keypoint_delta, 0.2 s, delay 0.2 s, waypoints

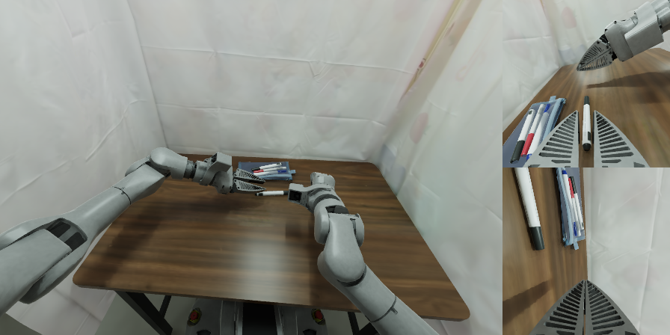R 227 481 553, 16 38 91, 6 -93 37, 0. L 35 503 530, 90 41 15, 5 24 -97, 24. Base. Camera 567, 0 62 78, 100 0 0

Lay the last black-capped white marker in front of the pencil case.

R501500501499500500499500500 L499499502502500496501497505 B500500500
